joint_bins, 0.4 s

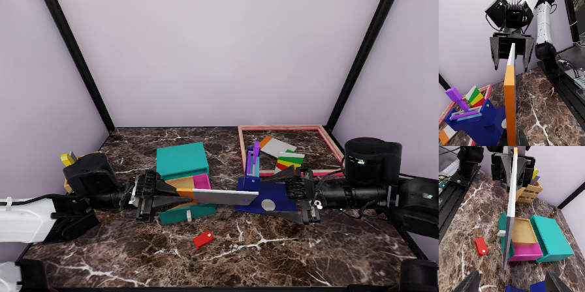R joints 55 54 34 -1 -26 -40, 147 -99 239, 18 93 -32, 88 -1 47, 60. L joints -46 72 23 47 45 24, 149 74 234, -2 -100 -2, -92 2 -39, 5. Camera -89 1 581, 76 1 -65, 0 -100 -1

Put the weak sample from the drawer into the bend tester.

127 128 127 129 126 128 168 127 129 130 129 131 136 1
